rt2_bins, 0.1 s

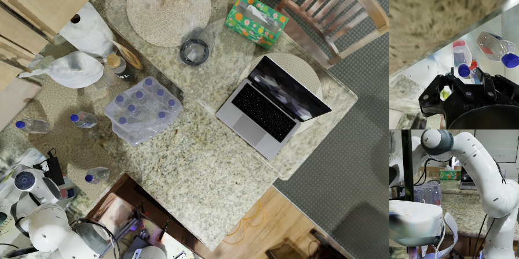R 664 -18 173, 21 27 -94, -79 61 0, 60. Camera 152 -590 1481, 3 -4 -100, -82 -57 0

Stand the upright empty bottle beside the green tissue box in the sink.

0 127 127 133 128 128 128 80
